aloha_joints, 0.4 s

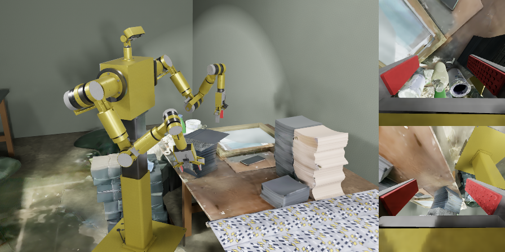R joints -67 97 -101 107 35 -117 -74, 443 -206 210, 1 57 -82, -96 -23 -17, 83. L joints -123 -84 109 -115 -26 142 -32, 413 425 261, -1 0 -100, -4 -100 0, 83. Camera 949 -1611 987, -32 88 -34, 94 35 0
[-2.143, -1.464, 1.904, -2.008, -0.453, 2.486, -0.560, 1.00, -1.167, 1.701, -1.757, 1.867, 0.614, -2.045, -1.286, 1.00]

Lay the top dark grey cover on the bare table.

[-2.143, -1.464, 1.904, -2.008, -0.453, 2.486, -0.560, 1.00, -1.213, 1.781, -1.702, 1.806, 0.684, -1.893, -0.881, 1.00]
